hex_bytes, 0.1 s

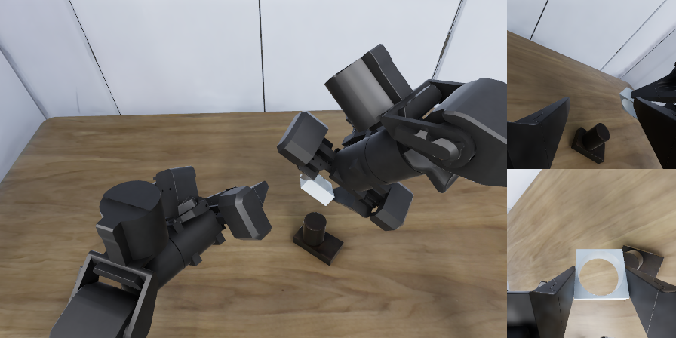R 70 390 319, -39 81 44, 77 55 -33, 41. L -35 390 310, 62 20 76, 68 -62 -39, 64. Camera 551, -5 74 67, 100 6 0

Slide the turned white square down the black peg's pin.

7E68198277F9835744FFF7F57C77E787379C89A407
